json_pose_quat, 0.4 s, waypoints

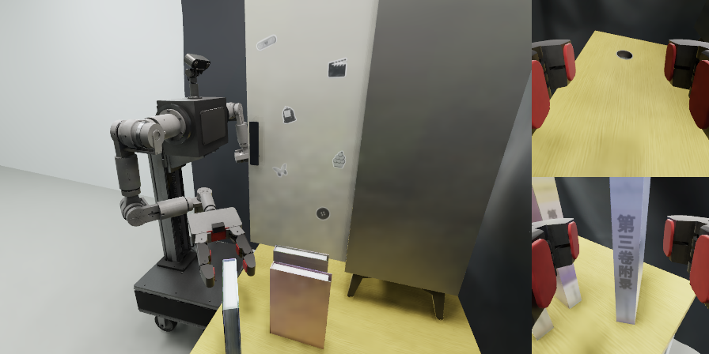R 487 -575 184, 60 -78 -17, -79 -61 -1, 106. L 765 249 191, 94 -4 -34, 0 -99 12, 106. Base. Head 0 34. Camera 755 -1133 707, -26 90 -34, 96 28 0
{"right": {"position": [0.487, -0.575, 0.184], "rotation": [0.282, 0.685, -0.341, 0.578], "gripper": 0.106}, "left": {"position": [0.765, 0.249, 0.191], "rotation": [0.047, 0.817, 0.035, 0.573], "gripper": 0.106}, "base": [0.000, 0.000, 0.000], "head": [-0.001, 0.592]}

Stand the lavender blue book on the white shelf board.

{"right": {"position": [0.513, -0.637, 0.183], "rotation": [0.285, 0.687, -0.340, 0.575]}, "left": {"rotation": [0.047, 0.818, 0.036, 0.573]}, "head": [0.000, 0.590]}
